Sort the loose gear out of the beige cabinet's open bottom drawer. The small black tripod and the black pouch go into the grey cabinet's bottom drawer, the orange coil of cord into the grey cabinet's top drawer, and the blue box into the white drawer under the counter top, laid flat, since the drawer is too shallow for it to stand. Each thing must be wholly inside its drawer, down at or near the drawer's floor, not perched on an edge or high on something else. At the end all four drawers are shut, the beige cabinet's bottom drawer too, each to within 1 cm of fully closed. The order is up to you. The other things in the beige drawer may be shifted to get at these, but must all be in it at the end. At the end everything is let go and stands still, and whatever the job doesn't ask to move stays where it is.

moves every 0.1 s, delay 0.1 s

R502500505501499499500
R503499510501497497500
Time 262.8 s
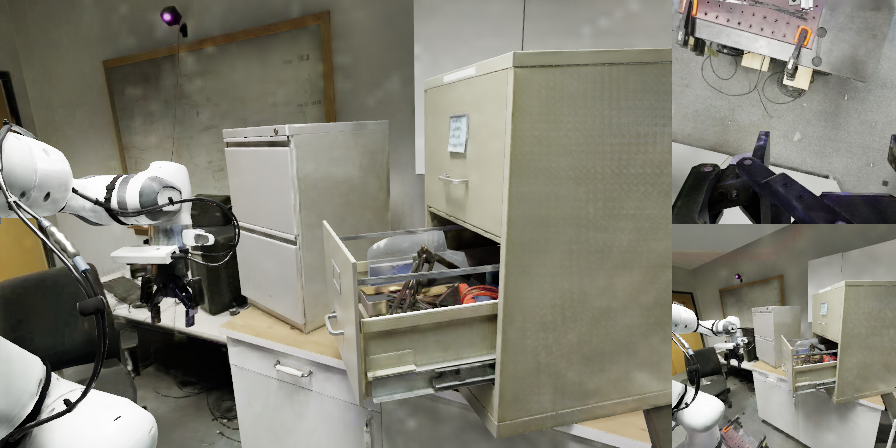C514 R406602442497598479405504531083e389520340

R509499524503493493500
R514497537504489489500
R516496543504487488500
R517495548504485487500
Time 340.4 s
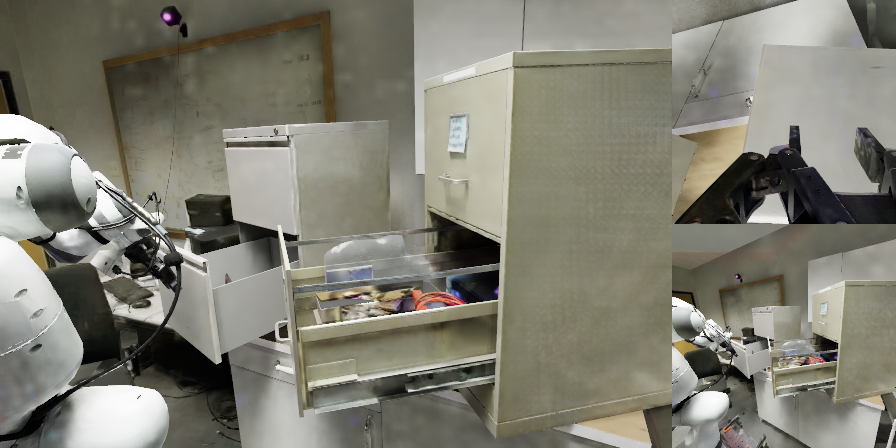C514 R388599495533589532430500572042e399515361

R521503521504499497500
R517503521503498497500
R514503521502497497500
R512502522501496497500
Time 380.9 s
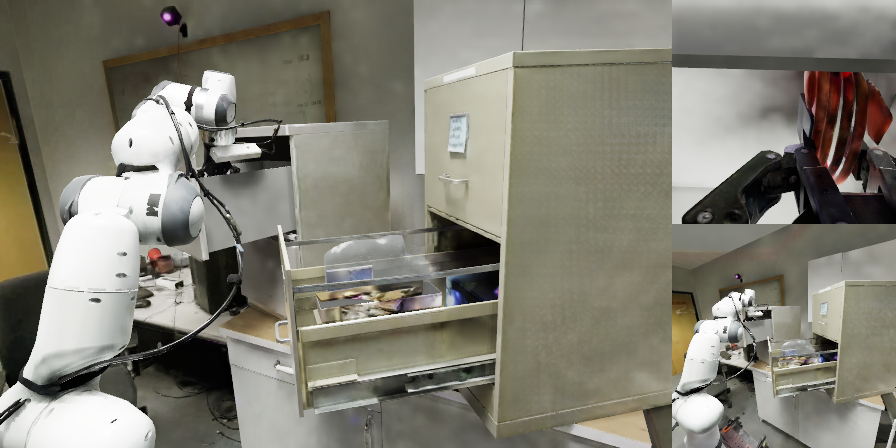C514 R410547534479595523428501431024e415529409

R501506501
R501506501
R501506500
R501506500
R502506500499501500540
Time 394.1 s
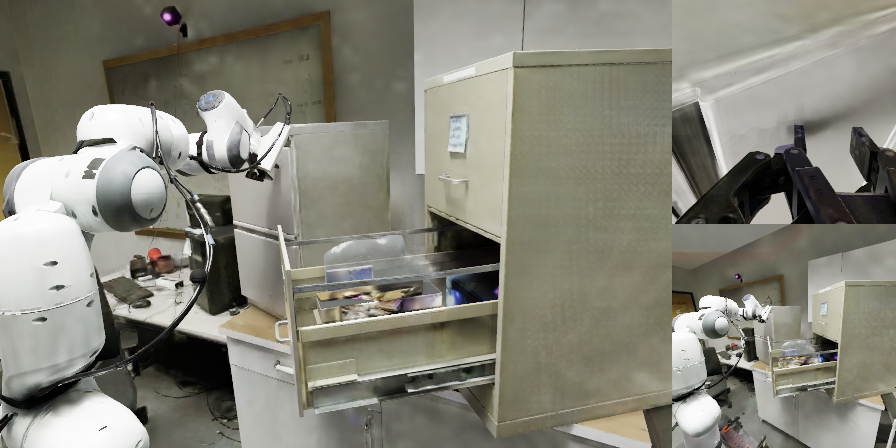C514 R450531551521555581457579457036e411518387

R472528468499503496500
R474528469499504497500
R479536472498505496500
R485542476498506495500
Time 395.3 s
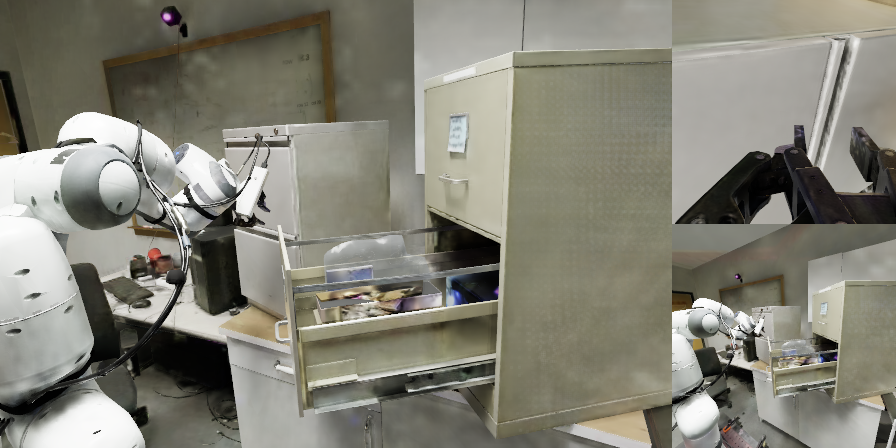C514 R443565539539559571464580453036e406516380

R491551488497505496500
R492551488497505496500
R493551488496506495500
R493551488497506495500
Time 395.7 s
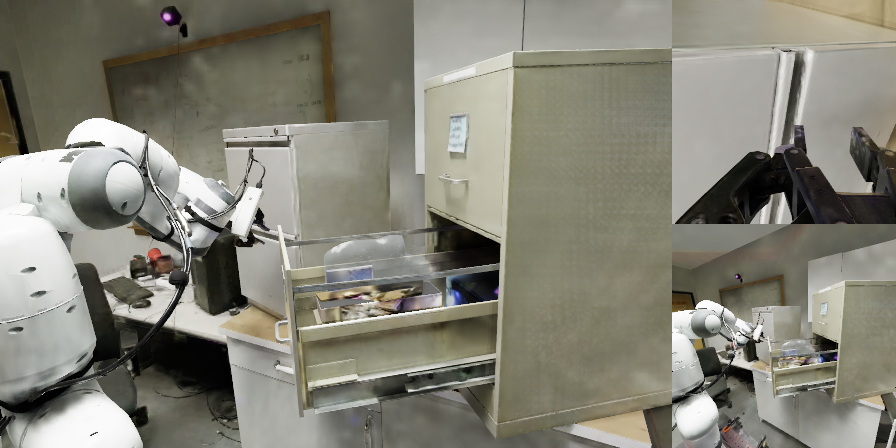C514 R442579536545560566465580451036e406517382

R492550489497506495500
R492550489497505495500
R492550490497505495500
R491550490497505495500
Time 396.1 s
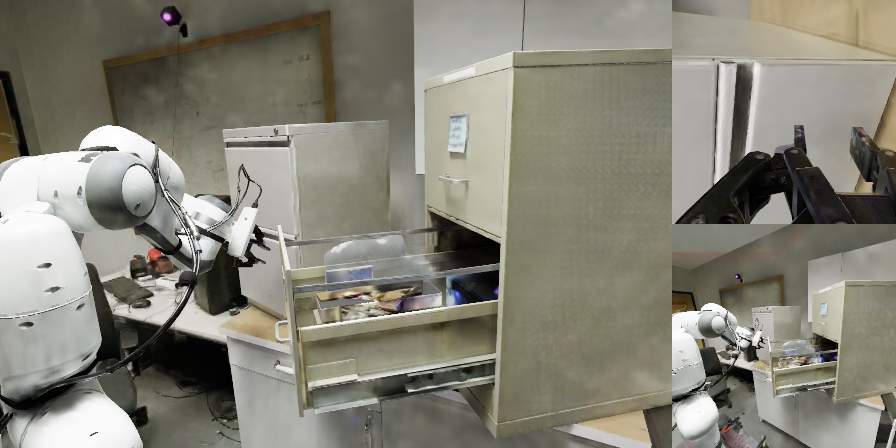C514 R442594533551561561467579449036e408518385

R491550491498505495500
R490551491498505495500
R490550491499504495500
R491550492500504495500
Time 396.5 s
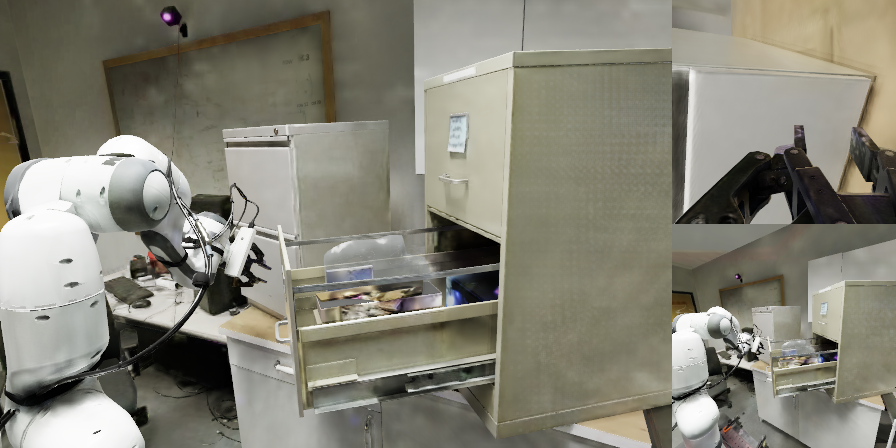C514 R442608531557561555468578447036e411520391

R491550492501504495500
R492549493501504495500
R491550493502503495500
R492550493503503495500
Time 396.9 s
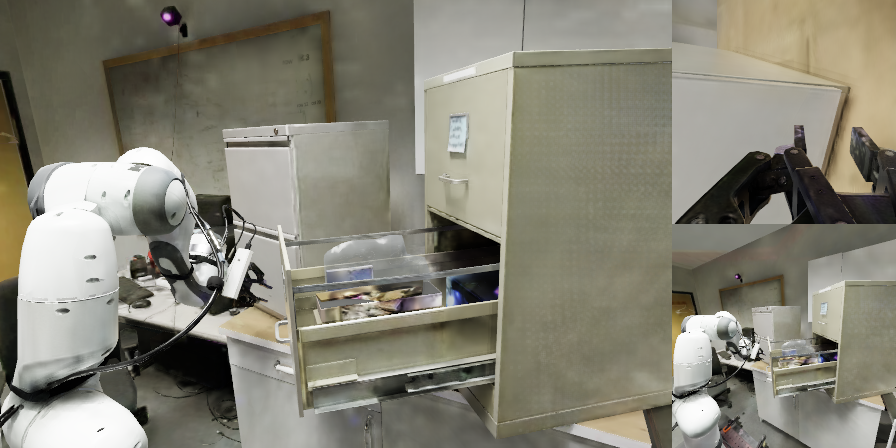C514 R441623528563559551469579447036e414523397

R492550493504503495500
R493550494504503495500
R493550494505503495500
R493549495505502495500
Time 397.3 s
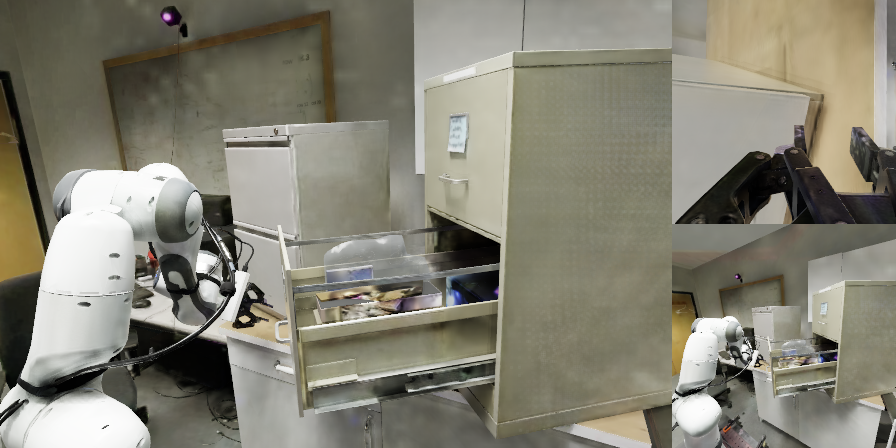C514 R441637526568556548470580449036e417527405

R493549495505502495500
R493549496505502495500
R493548497505501495500
R493548499506501494500
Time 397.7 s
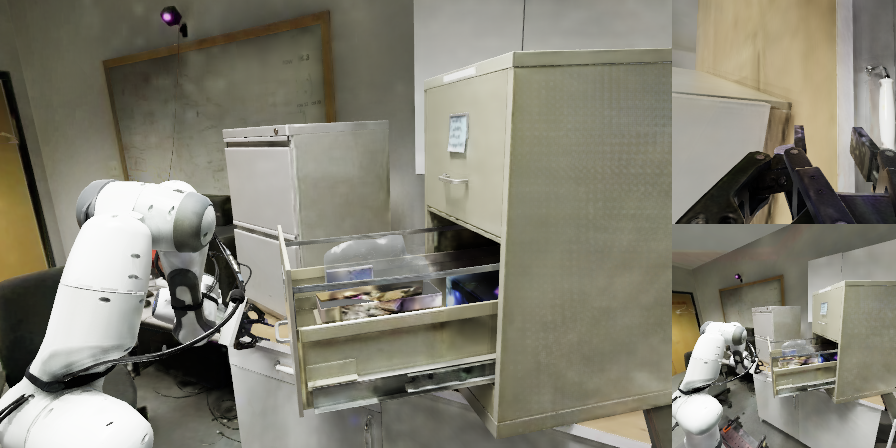C514 R441652523572552546471582451036e419534414

R494549500506501494500
R493547501506501495500
R493535503505500496500
R493530504505500497500
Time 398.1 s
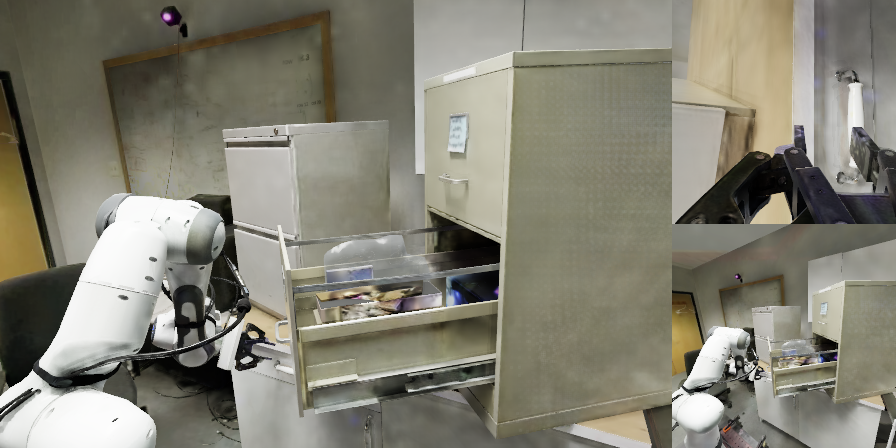C514 R441666521576548543473584453036e420542422

R493524505505499496500
R493522505506499496500
R493521504505498497500
R492518504505498497500
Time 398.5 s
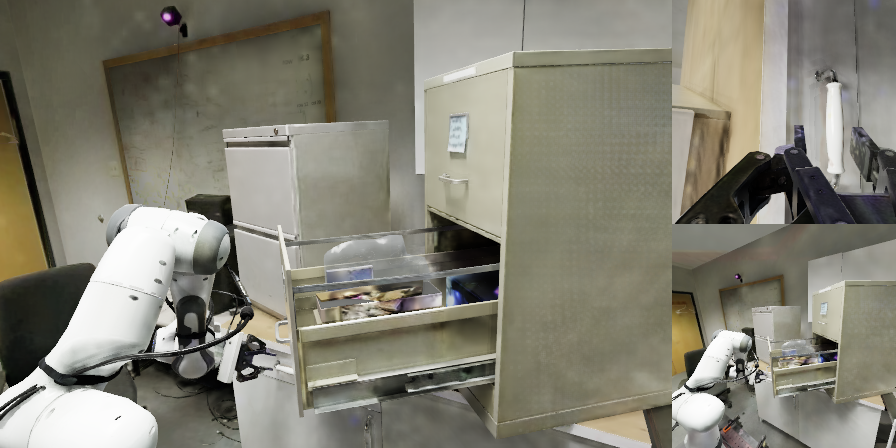C514 R442674520578546542474585455036e420548427

R493515504505498497500
R493511504505498497500
R493510505505497497500
R493509504505497498500
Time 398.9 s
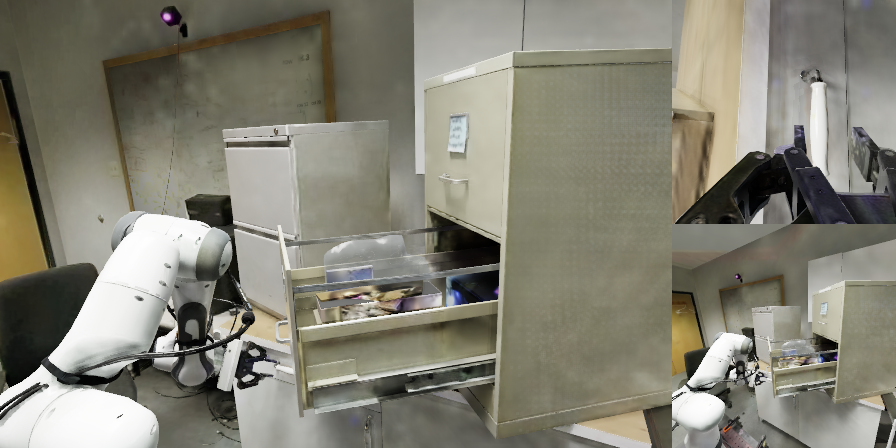C514 R442679520579545541475586455036e419552430

R493509504505497498500
R493507504505497498500
R492504505505497498500
R492502505504497498500
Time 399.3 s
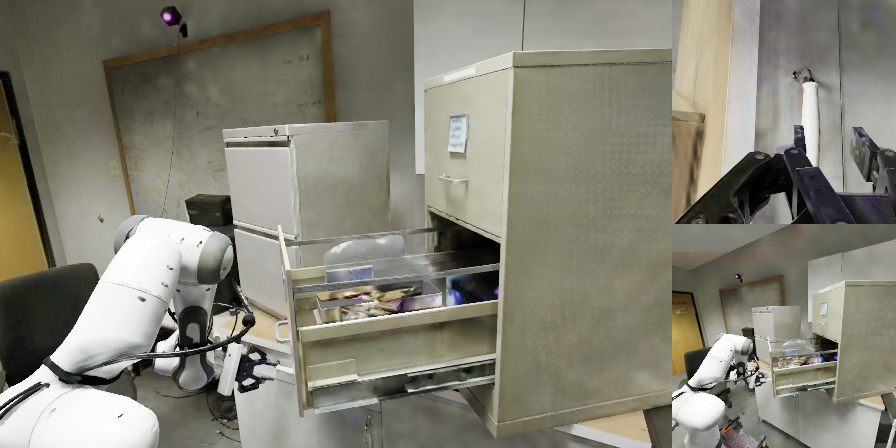C514 R442682519580544541475586456036e419554432

R492500505504496498500
R492499504504496498500
R493499504504496498500
R493500502503497498500
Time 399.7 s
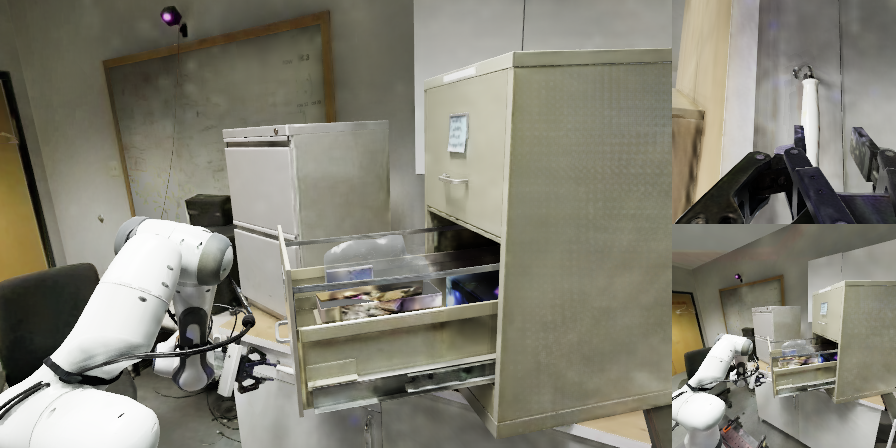C514 R441682520580543542476587457036e419554432

R495500500502498499500
R498500499
hold
R502499498
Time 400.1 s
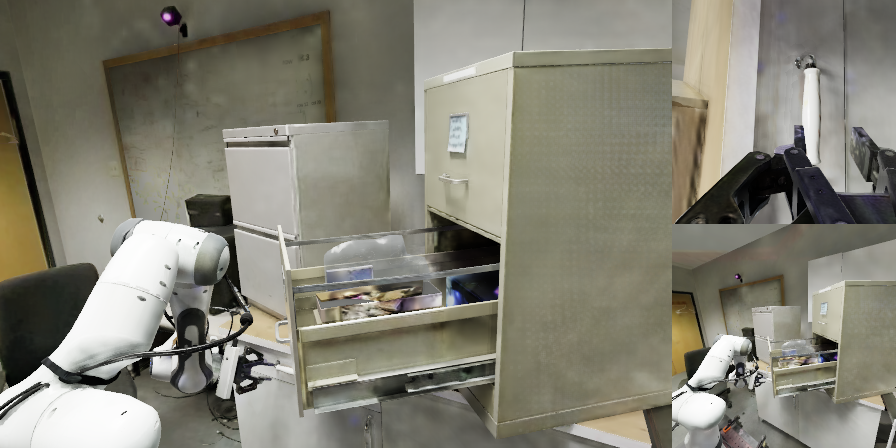C514 R439682521579541545478588458036e417555433

R501499498
R500499498
R500498499
R500498499
R500498499
R500498499
R500498499
R500498499
R500498499
hold
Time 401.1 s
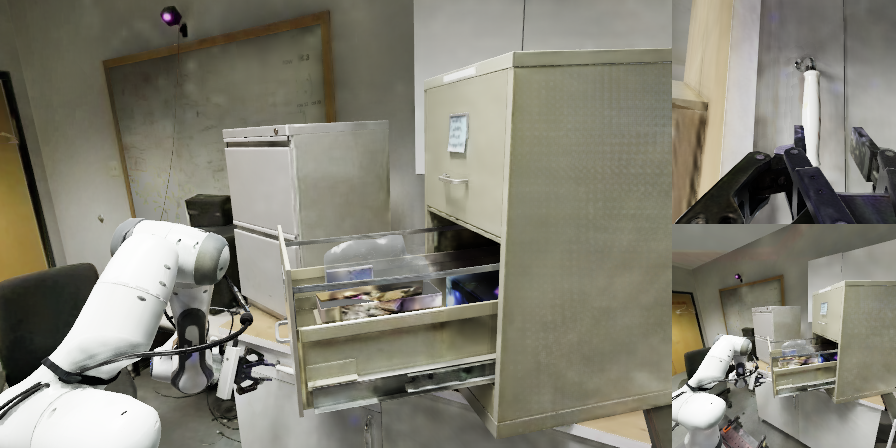C514 R440682521579541545478588458036e417555433

hold
hold
hold
hold
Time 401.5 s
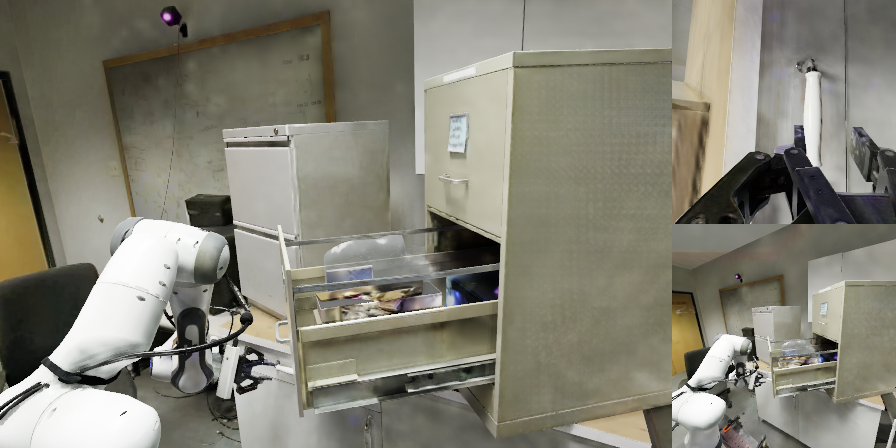C514 R440682520579541545478588459036e417554432

hold
R503502503
R506504505
R515510512
R522515518
R525519523
R525523523
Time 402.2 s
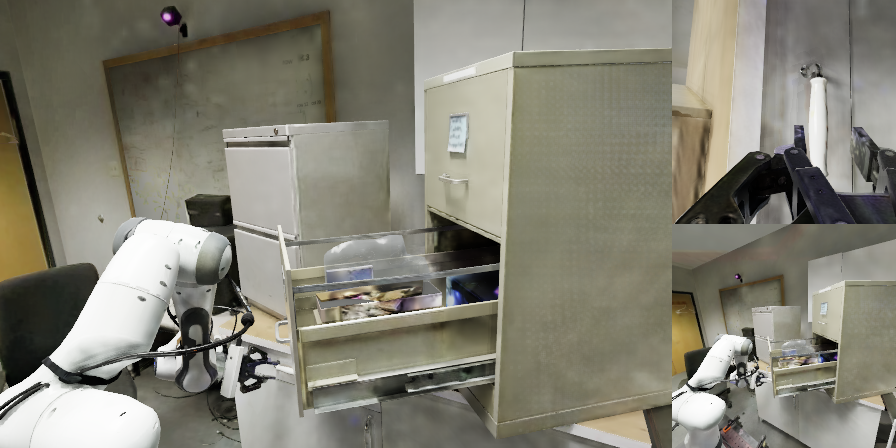C514 R444682522580541545478589459036e419555433

R521523522
R516522520
R510518517
R508516516
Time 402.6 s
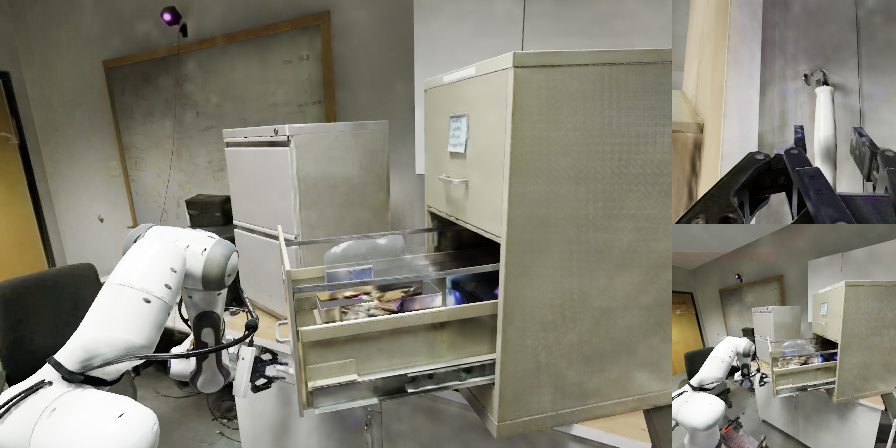C514 R450685525580541544477589460036e421558434

R507515514
R508515514
R509515513
R507514512
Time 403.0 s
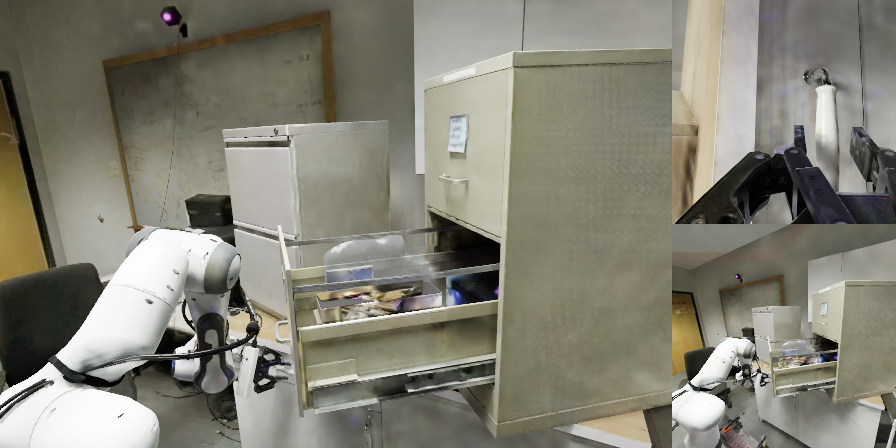C514 R452686527580541545477589461036e422560435

R507514512
R507514512
R506513511
R505512510
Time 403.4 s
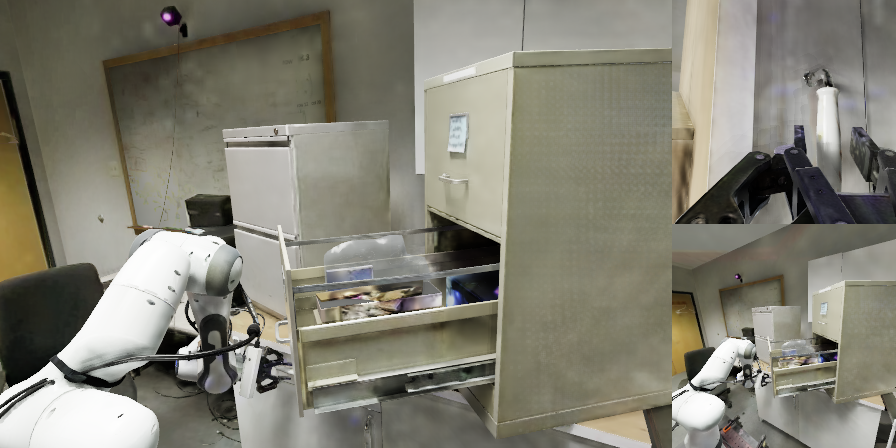C514 R454687528580541544476589461036e422562435

R503511509
R502510509
R501509507499499500464
R501507505499499500464
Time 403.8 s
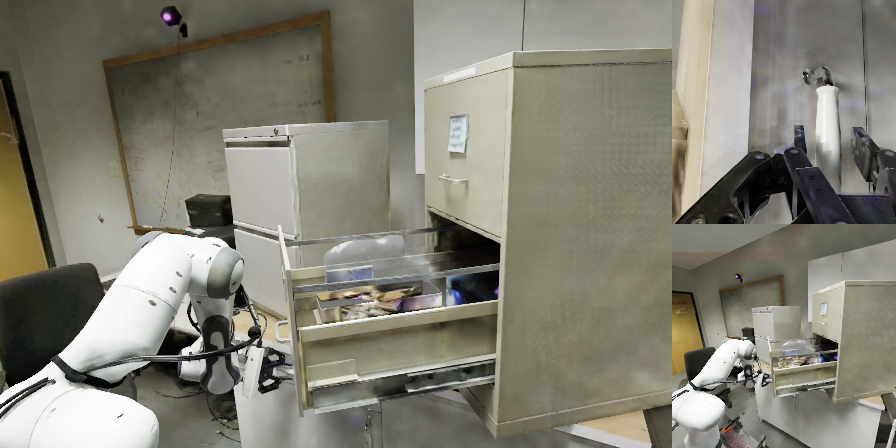C514 R454689529579541545477588459034e423563436

R500504503500500500468
R499501502500500499477
R498502499500500500486
R498502498500500500487
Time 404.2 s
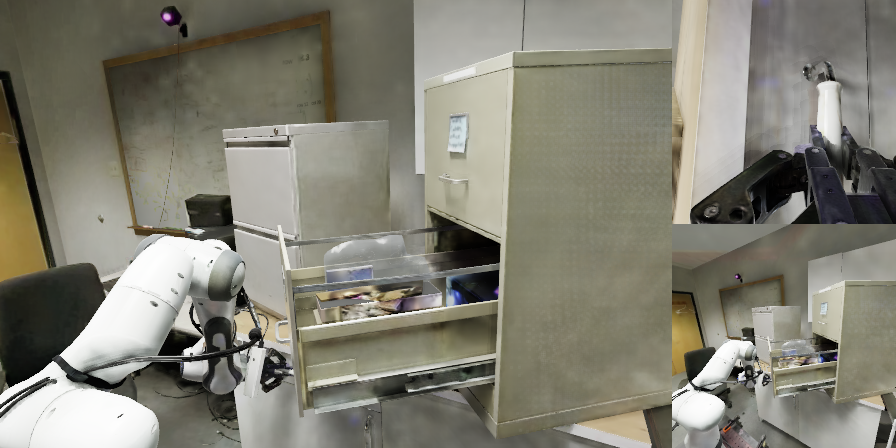C514 R455690531579541545477588459013e423564436

R498502498500500500487
R498502498500500500487
R498502498
R498502498
R498502498
R498502498
R498502498
R498502498
R498502498
R498502498
R498502498
R498502498
R498502498
R498502498
R496502496
R495502493
R491502486499500501490
R487502479
R479502466497500502490
R472502452496500502490
R468502445496500503490
R464502437495501503490
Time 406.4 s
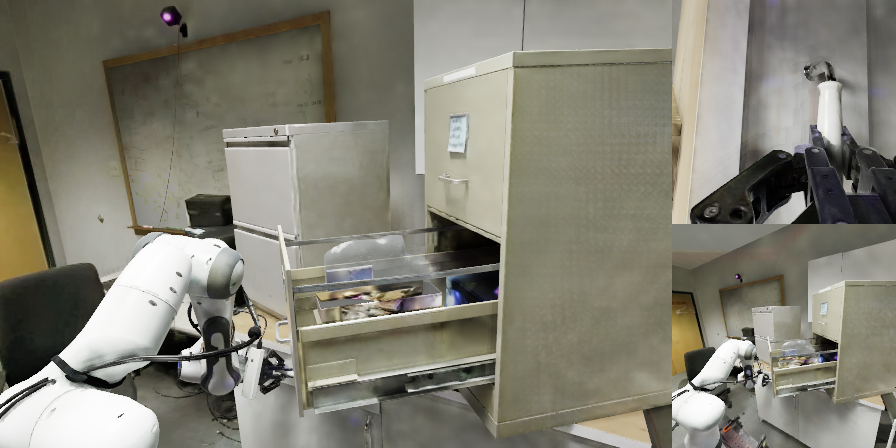C514 R453690528579542545478588458013e423563436

R461502433495502504490
R461502433495502504490
R461502432495502504490
R460502431495502504490
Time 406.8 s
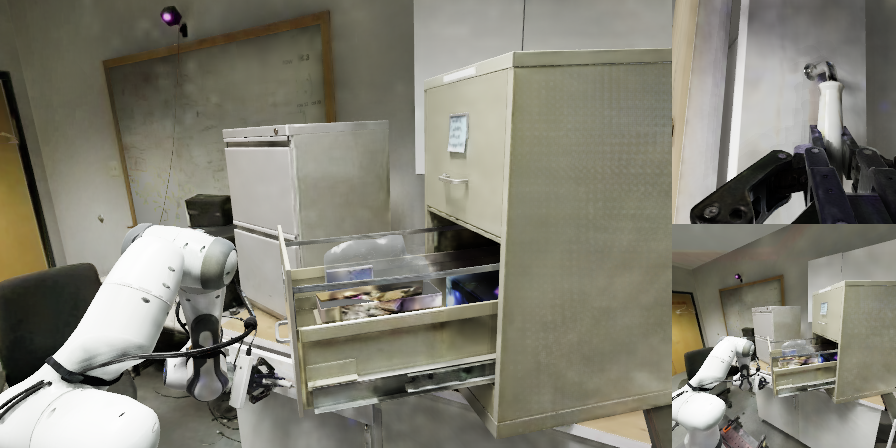C514 R447690517578544544477586455013e420557433

R461502433495502504490
R461502432495502504490
R461502432495502505490
R462502434495502505490
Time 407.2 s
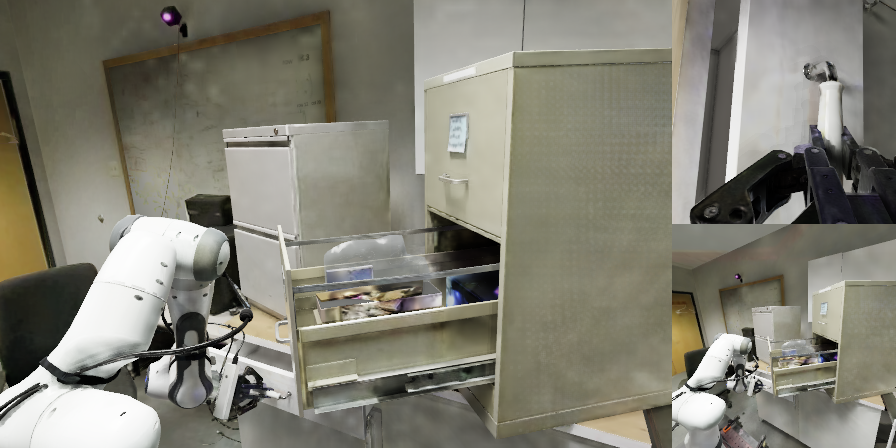C514 R440690504577547542476584452013e417552431

R461502434495502505490
R461502433496502504490
R462501435496502504490
R462501435496501504490
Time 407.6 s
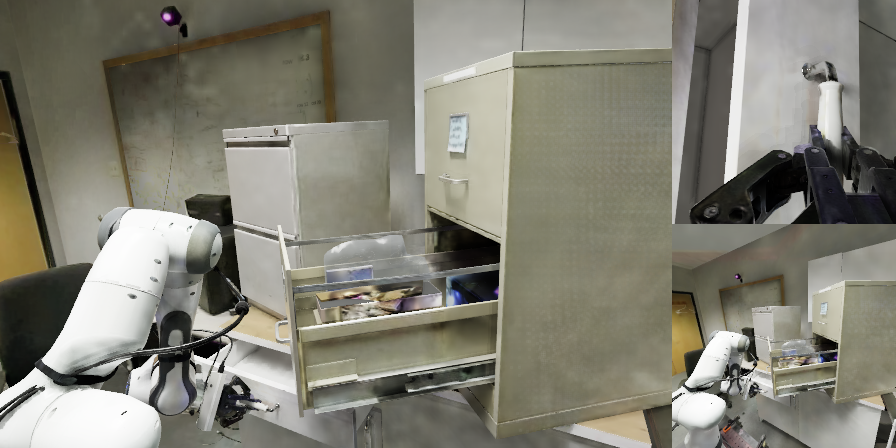C514 R433690491577550540473582449013e415548428

R464501438496501504490
R467501443496501504490
R470501449497501503490
R476501460498501503490
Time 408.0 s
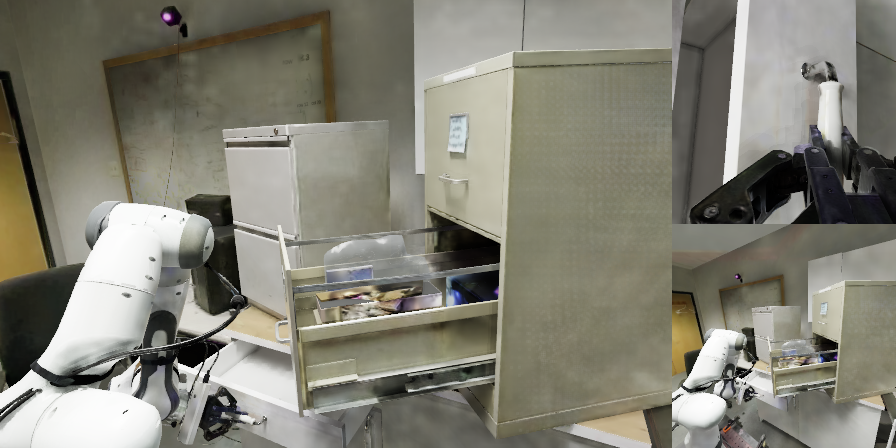C514 R426690480576553538472579446013e412544426

R479501464498501503490
R480501467498501503490
R481501468498501503490
R481501469498501502490
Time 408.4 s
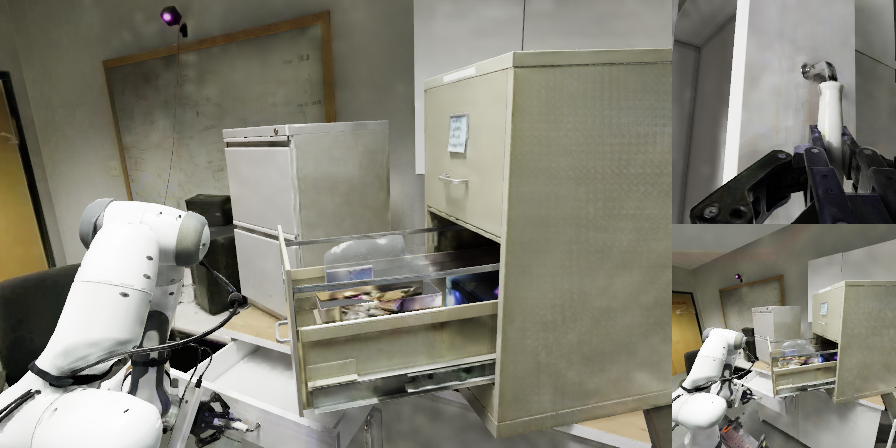C514 R423690474575554538471578445013e410543425

R482501470498502502490
R482501470498502502490
R483501472
R484501473
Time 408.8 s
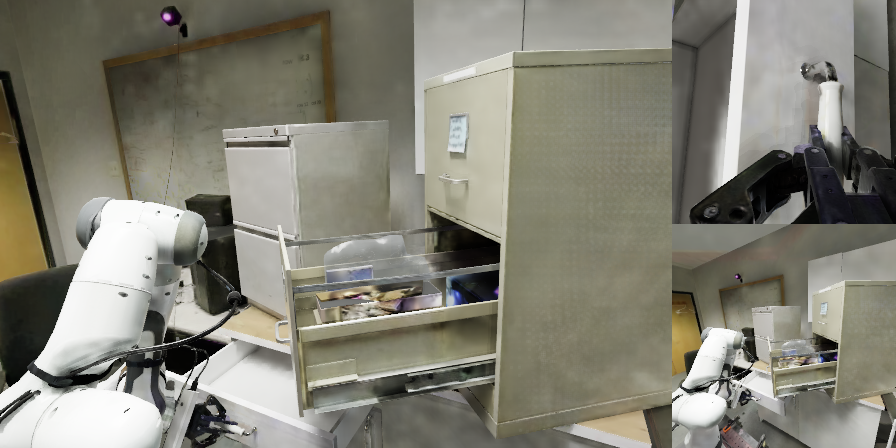C514 R422690471575555537471578444013e410542425

R484501474
R485501476
R486501478
R487501479
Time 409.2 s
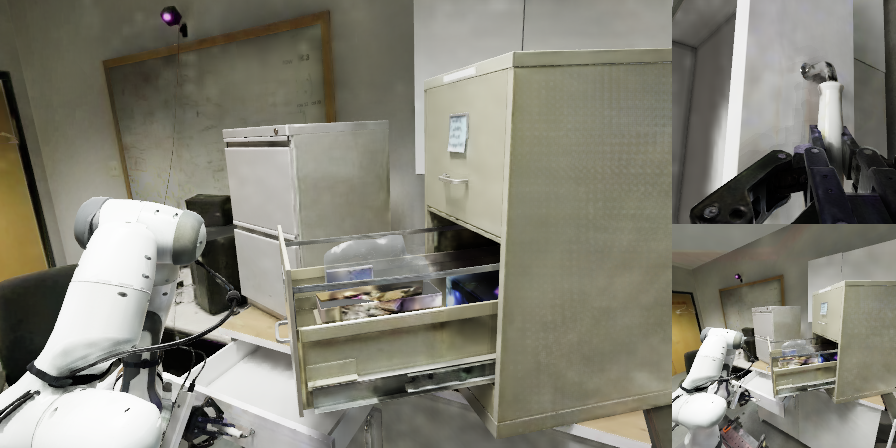C514 R421690470575555536471577444013e409542424

R488501480
R488501480
R488501481
R488501481
R488501481
R488501481500501502521
R488501481500501502521
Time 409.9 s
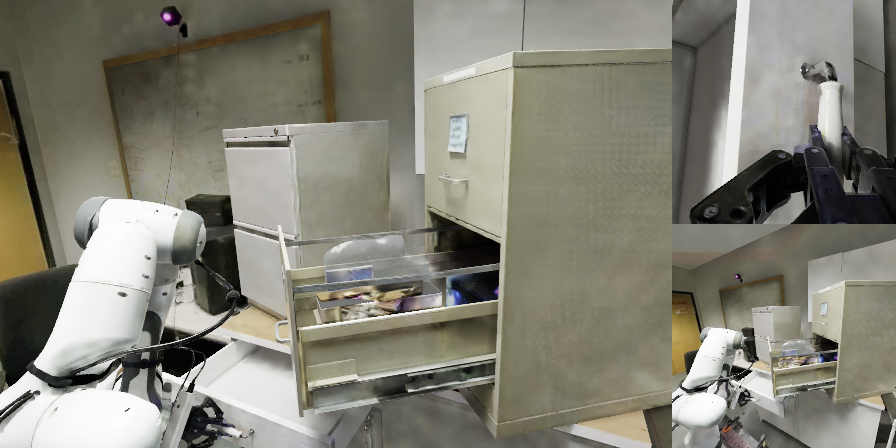C514 R420690470575555536471577444013e409542424

R488501481500501502520
R492498482500502501512
R498497486
R500496489
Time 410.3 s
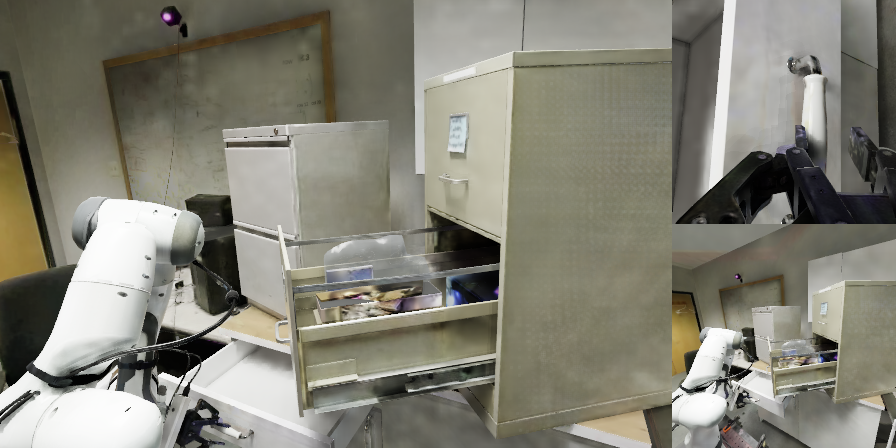C514 R417691467574557536469576443034e408542424

R501496491
R502496491
R502496491
R502496491
R502496492
R503497493
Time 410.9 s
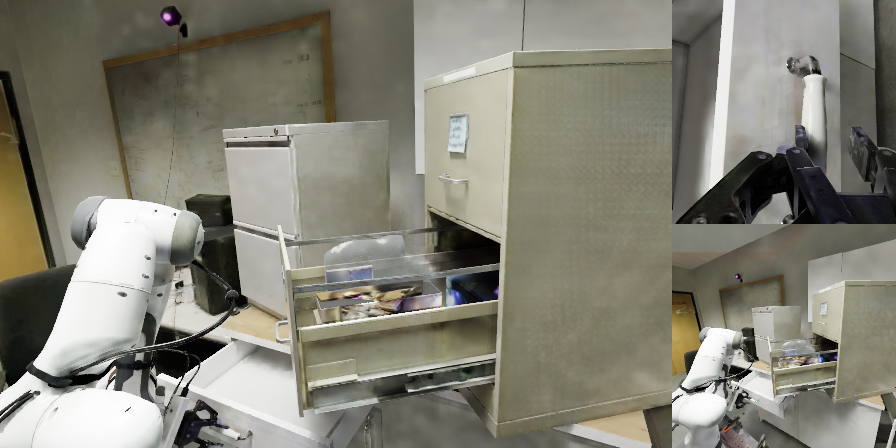C514 R417691466574557536469576443034e408542424

R499493493
R495490493
R488478492502502501500
R483466492503504502500
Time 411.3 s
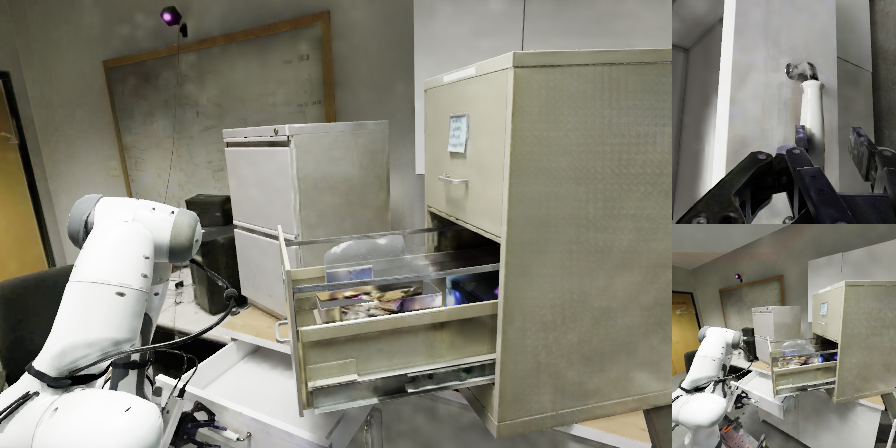C514 R415690462574557534467576444034e407539421

R488448498506508504500
R497432506508511506500
R509418513510515508500
R518410516511517510500
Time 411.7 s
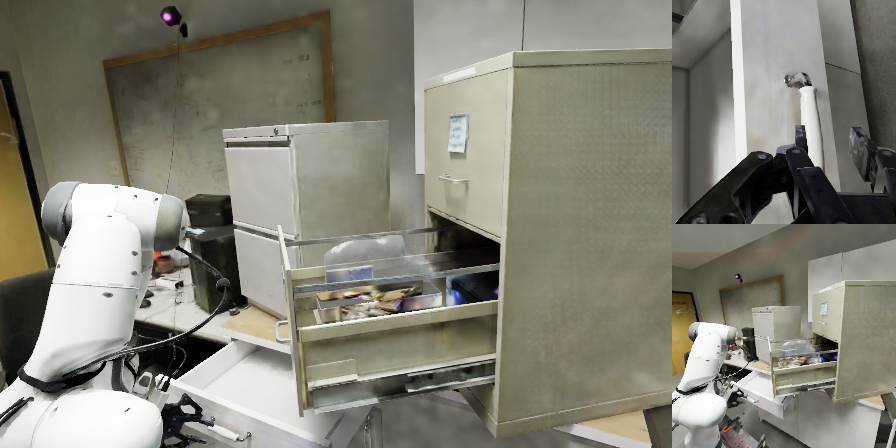C514 R410677459575561527455576453034e403530410

R519429516509511507500
R522427515509510507500
R522426511509512508500
R525419512510514510500
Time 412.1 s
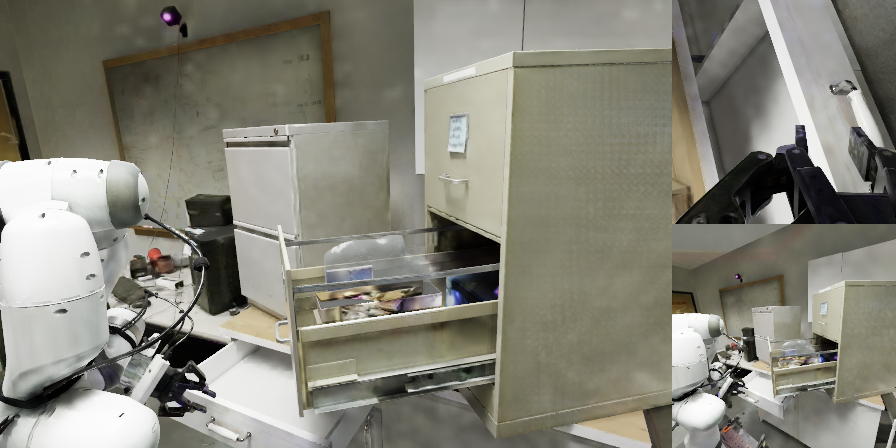C514 R413660461573566520442574467034e399519389

R521434513508509507500
R523430514509509507500
R526429511509510509500
R529422511510513512500
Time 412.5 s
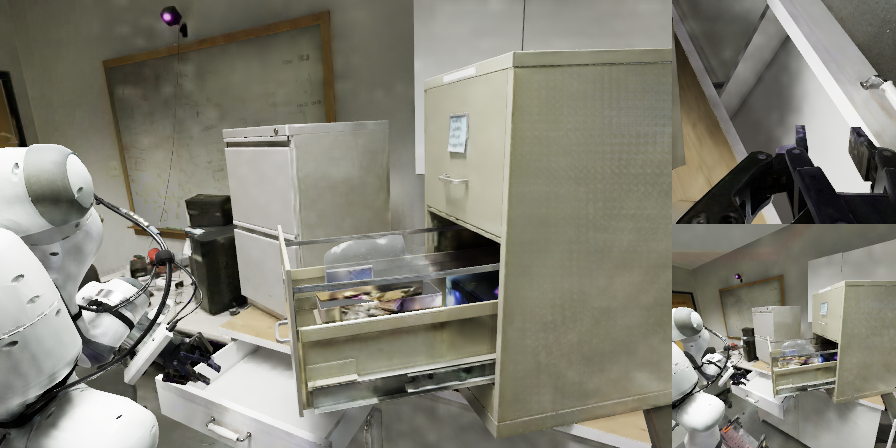C514 R418642462569571514431570484034e393516367

R532416513511514513500
R523434512508508509500
R523434511508508509500
R524432509507510511500
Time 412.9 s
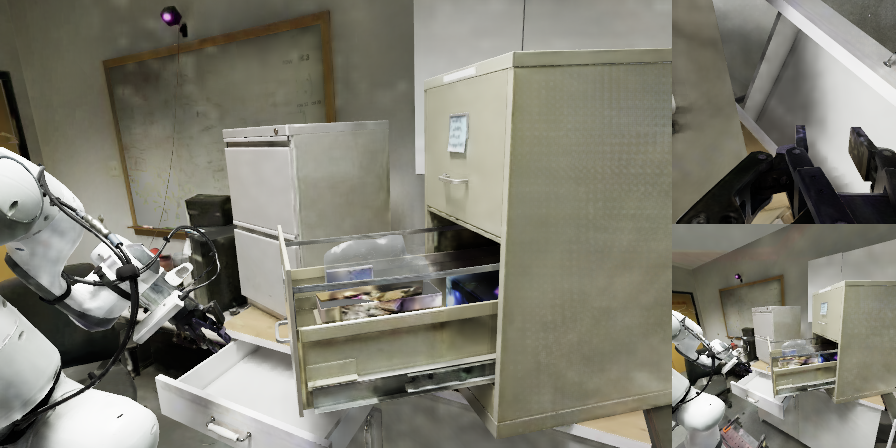C514 R426623464561578512421561504034e390517350

R529424509508513513500
R533415511508515514500
R526435508505509509500
R526436508504510510500
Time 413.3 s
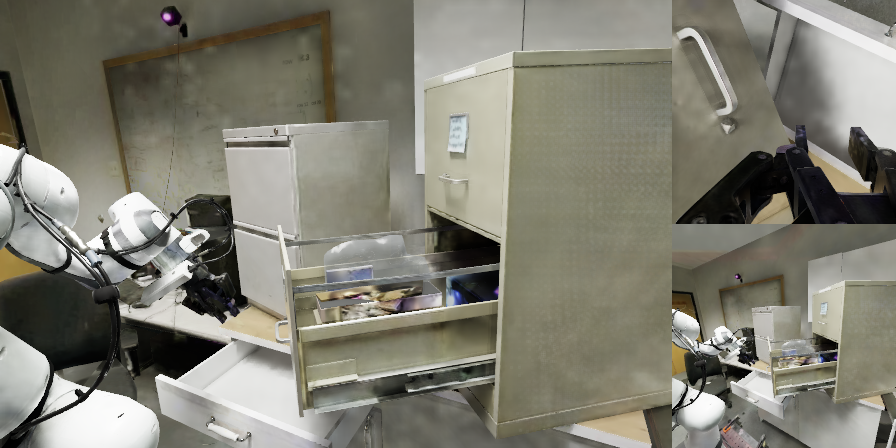C514 R432605466551585512415548523034e390519342

R528435507505511511500
R533425508506514513500
R539418509507515514500
R532438507504510510500
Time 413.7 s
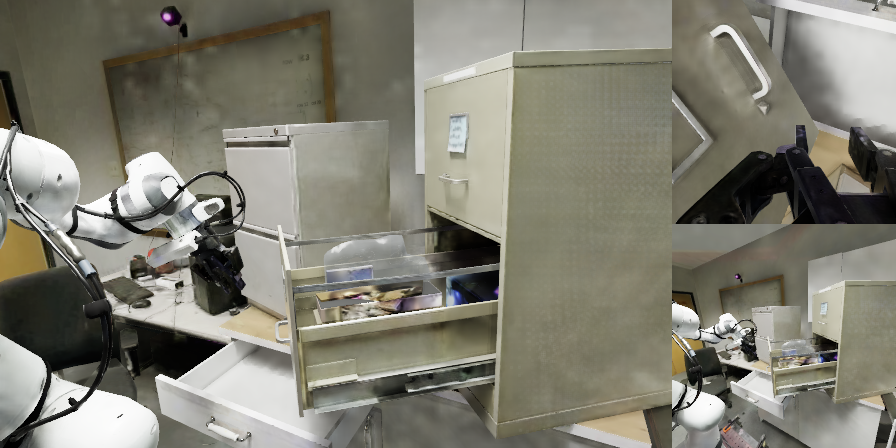C514 R437587467541590514414534539034e391519340

R533439507504511510500
R535443508504512512500
R541439510506514514500
R548441512507516515500
